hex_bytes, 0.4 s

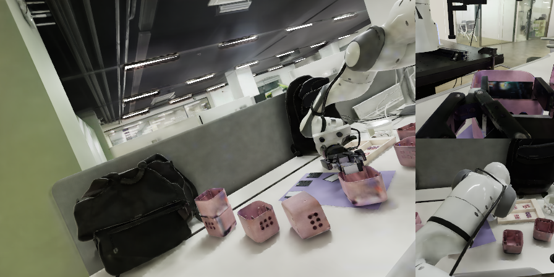R 392 302 672, -29 -1 -96, -96 1 29, 53. Camera 399, -3 7 100, 93 36 0

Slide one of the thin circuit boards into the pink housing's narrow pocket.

8007FD8027EF7F57FC3BC
